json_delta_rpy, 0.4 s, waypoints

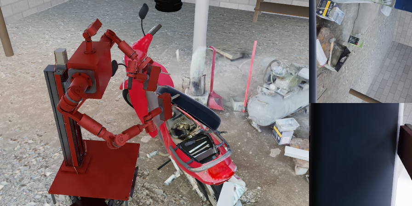R 524 96 841, 58 81 -6, -12 16 98, 48. L 441 187 927, 69 59 -41, 18 41 89, 80. Camera 548 -1556 1937, -9 82 -56, 99 11 0

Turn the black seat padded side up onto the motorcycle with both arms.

{"right": {"position": {"x": -12.6, "y": -7.8, "z": -15.2}, "rotation": {"roll": 3.3, "pitch": -4.6, "yaw": -5.4}, "grip": 0.09}, "left": {"rotation": {"roll": 0.1, "pitch": 0.1, "yaw": 0.0}}}
